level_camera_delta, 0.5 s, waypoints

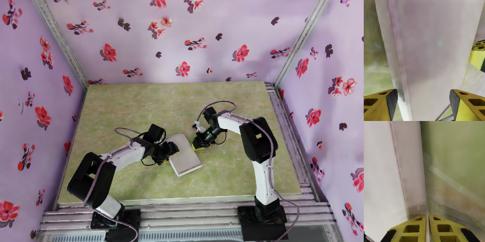R 72 964 469, -60 75 -28, 69 66 30, 0. L -42 923 413, 53 83 18, 75 -55 37, 54. Camera 986, 1 84 55, 100 -1 0

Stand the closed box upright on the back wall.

R496496500501499502500 L518466515504501504499
